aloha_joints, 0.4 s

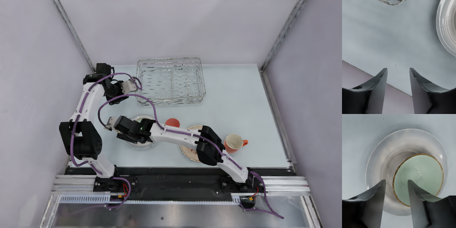R joints 72 134 122 -41 15 -9, 222 222 110, 42 48 -77, 90 -32 30, 37. L joints 1 98 89 -59 13 71, 389 310 176, 39 -22 -89, -89 -34 -30, 37. Camera -176 11 955, 52 2 -86, 1 -100 -2
[0.016, 1.705, 1.557, -1.029, 0.227, 1.246, 0.42, 1.251, 2.333, 2.127, -0.711, 0.256, -0.165, 0.42]

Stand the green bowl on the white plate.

[0.016, 1.705, 1.557, -1.029, 0.227, 1.246, 0.42, 1.282, 2.127, 1.939, -0.774, 0.279, -0.128, 0.42]
